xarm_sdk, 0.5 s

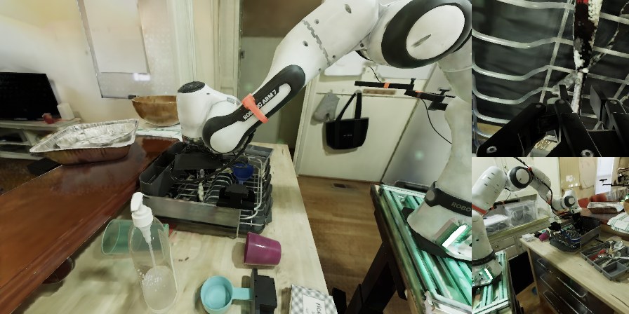R 735 118 77, 13 -24 -96, 87 50 0, 27. Camera 385 610 458, 36 -82 -44, -91 -41 3
arm.set_servo_cartesian([734.6, 117.6, 76.9, -179.7, 15.8, 120.0])
arm.set_gripper_position(265)

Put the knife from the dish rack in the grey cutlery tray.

arm.set_servo_cartesian([736.9, 114.6, 67.8, -179.9, 15.9, 120.1])
arm.set_gripper_position(274)
